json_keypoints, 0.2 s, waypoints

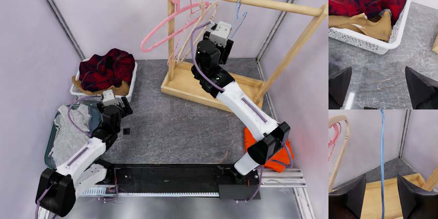R 419 -195 434, 84 -54 0, -54 -84 -1, 51. L 317 261 157, 94 15 -30, 20 -97 15, 84. Camera -162 1 967, 49 4 -87, 1 -100 -4
{"right": {"points": [317.7, -130.4, 433.7, 437.9, -165.1, 434.1, 399.8, -224.8, 433.7]}, "left": {"points": [204.4, 243.3, 192.6, 327.9, 210.5, 164.3, 307.0, 311.6, 148.7]}}

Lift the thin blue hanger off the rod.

{"right": {"points": [327.7, -136.9, 434.3, 444.4, -176.8, 434.5, 413.5, -225.6, 434.3]}, "left": {"points": [204.4, 243.3, 192.6, 327.9, 210.5, 164.4, 307.1, 311.6, 148.8]}}
